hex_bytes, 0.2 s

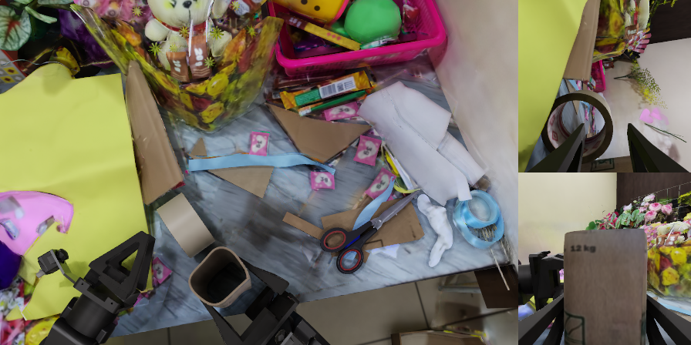R -52 560 42, -69 -38 61, 67 -1 75, 70. L -170 557 98, 53 -4 85, 8 -99 -10, 42. Camera 642, -1 94 34, 100 1 0

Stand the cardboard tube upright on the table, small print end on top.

80E80D8028008008005D180080080080080080094C
